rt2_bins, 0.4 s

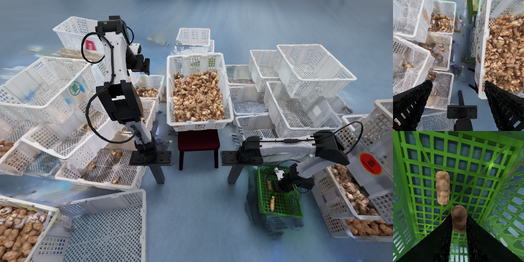R -72 -498 45, 1 -2 -100, 2 -100 2, 23. L 276 275 619, 47 -2 -88, 1 -100 2, 94. Camera -404 7 1039, 62 -1 -78, 0 -100 1

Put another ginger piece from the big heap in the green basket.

0 128 128 128 128 128 128 207 128 128 128 128 128 128 0
